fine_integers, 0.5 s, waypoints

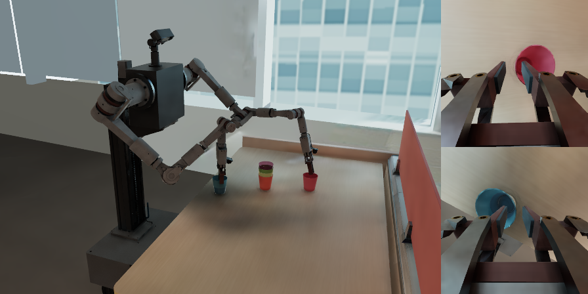R 397 -5 93, -6 12 -99, 50 -86 -14, 27. L 801 270 90, 28 -13 -95, 1 -99 14, 28. Base. Head 0 56. Camera 1039 -1656 911, -34 87 -34, 93 36 0
39676,-528,9254,-29024,-7785,375,2705,80068,26955,8989,29725,402,4233,2811,0,0,0,1,9766

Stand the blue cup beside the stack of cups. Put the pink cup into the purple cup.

39736,-630,8917,-29049,-7799,351,2496,80152,26887,8490,29721,393,4237,2484,0,0,-1,0,9743
